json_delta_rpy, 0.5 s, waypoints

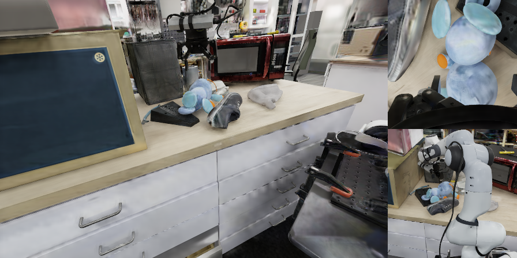R 648 102 187, 8 -8 -99, 87 50 3, 88. Camera 192 565 283, 65 -58 -48, -70 -71 -9

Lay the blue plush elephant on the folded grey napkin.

{"arm": {"position": {"x": 9.5, "y": 1.0, "z": -9.6}, "rotation": {"roll": -2.2, "pitch": 1.0, "yaw": 0.0}}}
